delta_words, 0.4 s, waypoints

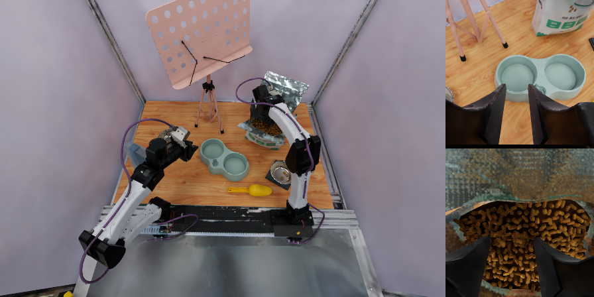R 216 768 635, 29 79 54, 88 0 -47, 58. L -137 691 431, 60 26 75, 78 0 -63, 30. Camera 941, -1 86 51, 100 1 0

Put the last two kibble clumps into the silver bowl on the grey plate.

R down 2 near 1 tipnear 1 close 31 L right 0 tipaway 0 close 1
